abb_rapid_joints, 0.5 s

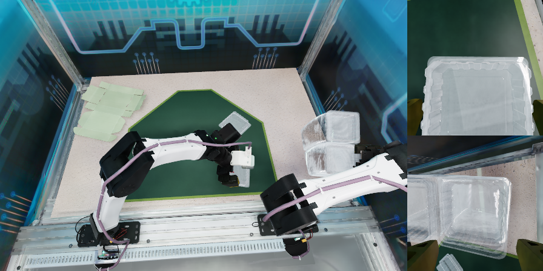R joints -78 56 65 -77 -27 27, 113 -474 228, 51 -24 -83, -84 8 -54, 66. L joints -60 119 84 -27 22 36, 193 -150 50, -10 -56 -82, -98 19 -1, 92. Camera -136 -6 824, 53 -3 -85, -6 -100 0
T_ROB_R: MoveAbsJ [-78.3,55.9,65.3,-77.0,-26.6,26.6], vmax, fine, tool0;
T_ROB_R: g_MoveTo 66.2;
T_ROB_L: MoveAbsJ [-59.8,119.3,84.1,-26.7,22.0,35.8], vmax, fine, tool0;
T_ROB_L: g_MoveTo 92.1;

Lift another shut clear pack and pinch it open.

T_ROB_R: MoveAbsJ [-62.9,61.1,79.7,-82.2,-17.1,43.1], vmax, fine, tool0;
T_ROB_R: g_MoveTo 92.6;
T_ROB_L: MoveAbsJ [-59.9,119.3,83.9,-26.1,21.8,35.7], vmax, fine, tool0;
T_ROB_L: g_MoveTo 93.0;
